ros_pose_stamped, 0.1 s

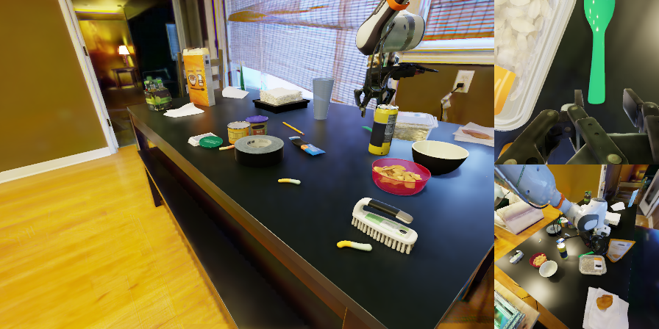R 592 -404 62, 1 -2 -100, 69 72 -1, 46. Camera 169 512 327, 71 -53 -45, -62 -78 -6
pose: {position: {x: 0.5915, y: -0.4042, z: 0.0623}, orientation: {x: 0.371, y: 0.929, z: -0.006, w: 0.009}}
gripper: {position: 0.0462}

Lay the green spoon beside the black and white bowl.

pose: {position: {x: 0.6010, y: -0.4098, z: 0.0503}, orientation: {x: 0.359, y: 0.933, z: 0.003, w: -0.001}}
gripper: {position: 0.0455}
